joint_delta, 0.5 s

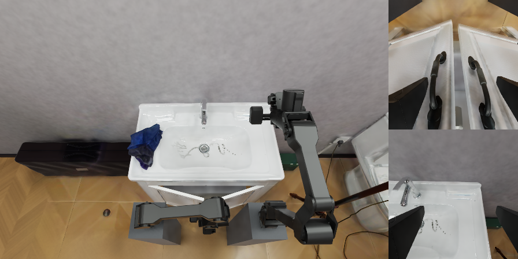R joints 1 70 75 -45 0 0, 353 -243 374, 77 1 -64, 2 -100 0, 86. L joints -86 175 66 20 -22 93, 81 -7 -253, 37 1 -93, -2 100 1, 85. Camera -117 28 1015, 52 3 -86, 1 -100 -3

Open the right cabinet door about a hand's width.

R500500500500500500501 L491486491492499492501
